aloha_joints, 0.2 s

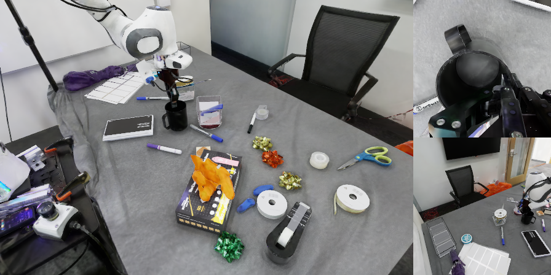R joints -6 29 5 -117 -4 146 14, 593 -6 91, 0 1 -100, 25 97 1, 6. Camera 268 -735 604, 40 63 -67, 81 -58 -5
[-0.098, 0.505, 0.082, -2.049, -0.067, 2.551, 0.245, 0.07]

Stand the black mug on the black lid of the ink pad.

[-0.099, 0.485, 0.084, -2.061, -0.069, 2.541, 0.239, 0.00]
